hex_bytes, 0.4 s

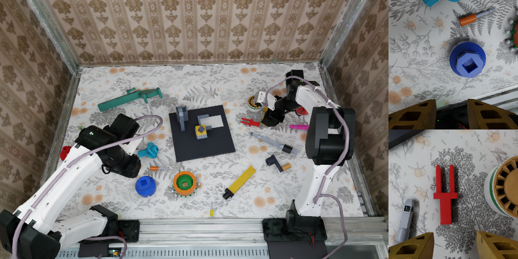R 252 905 575, -43 88 18, 33 -3 94, 36. L -225 802 320, 4 99 11, 95 0 -32, 25. Camera 965, -2 87 50, 100 2 0

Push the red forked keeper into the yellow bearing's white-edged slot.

80080080480B80080D9EC800800800800800800BC5
